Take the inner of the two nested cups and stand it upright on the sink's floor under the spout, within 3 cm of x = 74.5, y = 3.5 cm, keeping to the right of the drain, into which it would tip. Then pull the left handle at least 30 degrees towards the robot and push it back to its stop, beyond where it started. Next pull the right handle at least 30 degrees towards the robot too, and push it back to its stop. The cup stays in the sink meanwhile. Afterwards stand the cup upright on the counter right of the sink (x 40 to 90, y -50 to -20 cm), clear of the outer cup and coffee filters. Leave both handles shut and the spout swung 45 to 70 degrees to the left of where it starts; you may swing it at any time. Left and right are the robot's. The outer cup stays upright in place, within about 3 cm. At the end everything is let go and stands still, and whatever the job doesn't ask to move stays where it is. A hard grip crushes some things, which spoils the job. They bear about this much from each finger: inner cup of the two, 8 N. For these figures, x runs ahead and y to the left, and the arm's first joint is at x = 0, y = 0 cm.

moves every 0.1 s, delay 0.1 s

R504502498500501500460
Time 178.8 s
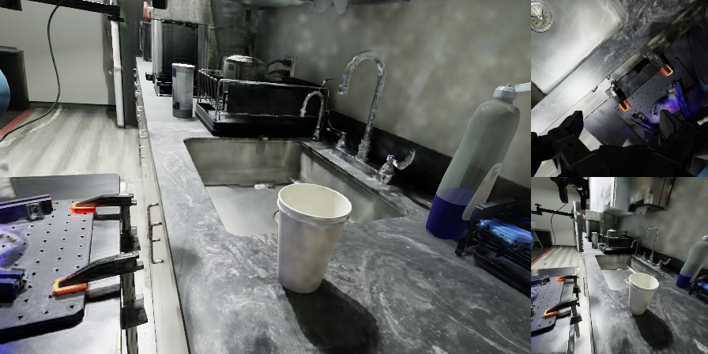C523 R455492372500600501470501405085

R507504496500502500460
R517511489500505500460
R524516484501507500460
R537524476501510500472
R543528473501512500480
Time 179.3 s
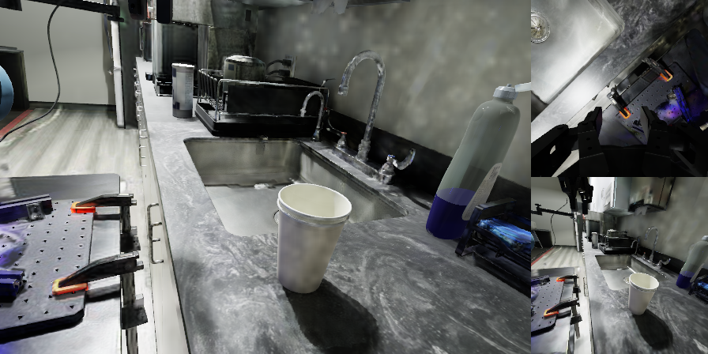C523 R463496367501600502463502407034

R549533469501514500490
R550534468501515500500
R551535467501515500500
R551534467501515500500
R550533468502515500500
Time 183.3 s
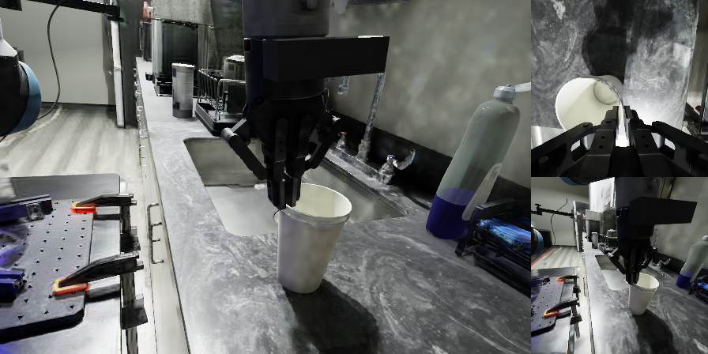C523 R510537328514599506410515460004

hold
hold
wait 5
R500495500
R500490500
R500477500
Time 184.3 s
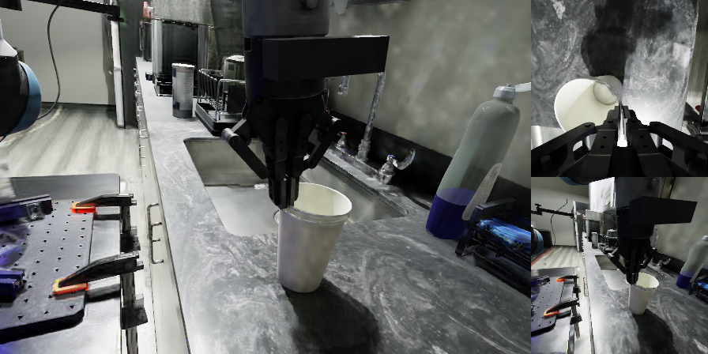C523 R510536328514599506410515460004

R501467500
R501452500
R501446499
R501447499
R502453499
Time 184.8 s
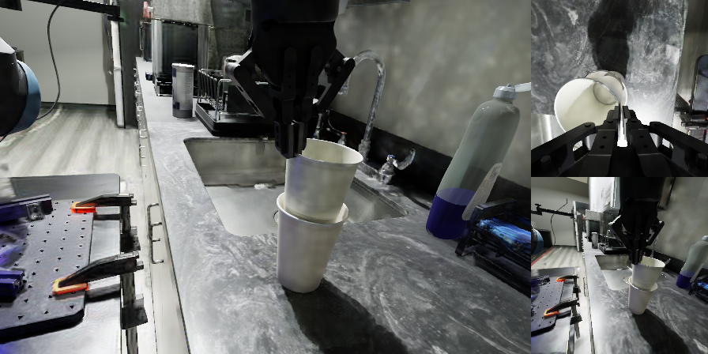C523 R510518328514599506410515460004

R502467500
R501476500
R501489500
R501493500
R501497500
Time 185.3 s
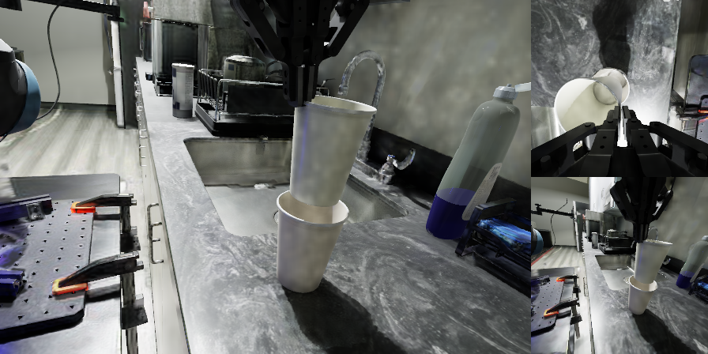C523 R510509328514599506410515460004

R501497500
R501497500
R501498500
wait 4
R502500506
R503500511
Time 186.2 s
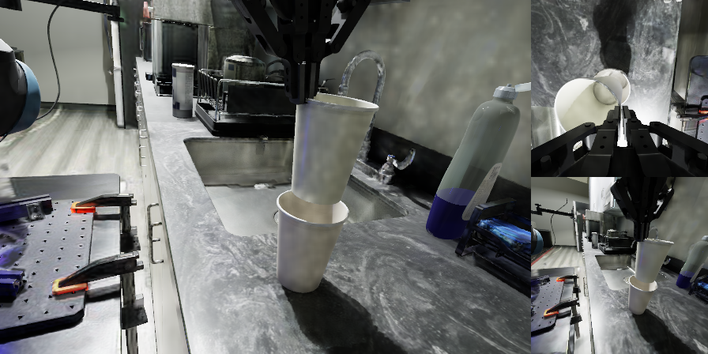C523 R510508328514599506410515460004

R508500527
R511500538
R517504555
R520507562
R524516567
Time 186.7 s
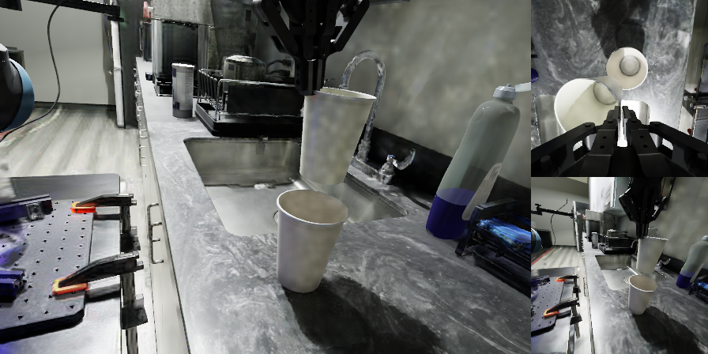C523 R516508347515599506410516460004

R524522565
R525530564
R524532563
R525534562
R524533562
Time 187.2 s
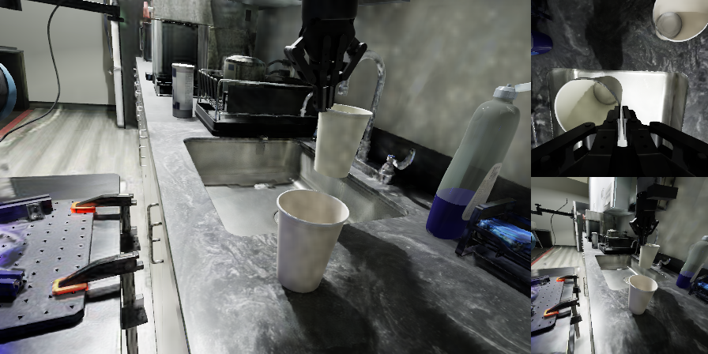C523 R527519376515599506410516460004

R524534562
R524535562
R519544557
R514551552
R506561542
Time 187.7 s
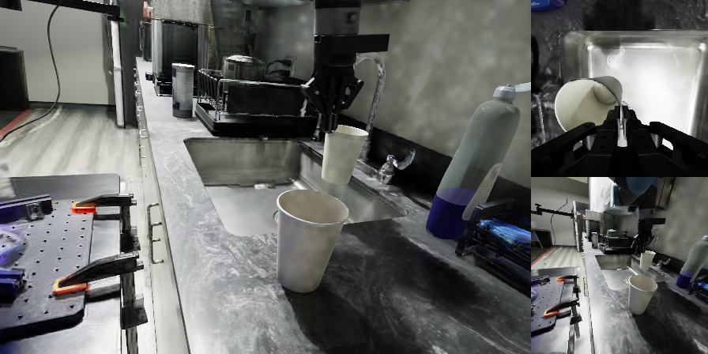C523 R536536402515599506410516460004

R502566537
R498570527
R497572521
R497564510
R497555504
